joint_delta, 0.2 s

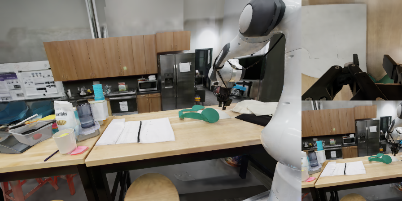R joints -3 8 -29 -122 10 135 -113, 511 -296 105, 13 -1 -99, -96 26 -13, 45. Camera -107 413 411, 94 -24 -25, -27 -96 -9

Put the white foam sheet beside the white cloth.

R488557519487546572440501
